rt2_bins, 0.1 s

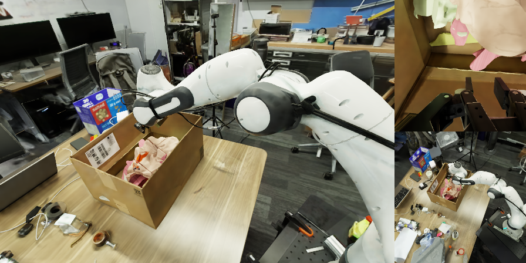R 862 124 237, 41 6 -91, -39 92 -12, 33. Camera 116 389 760, 64 -49 -60, -64 -77 -5

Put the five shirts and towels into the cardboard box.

0 120 135 147 127 128 128 42
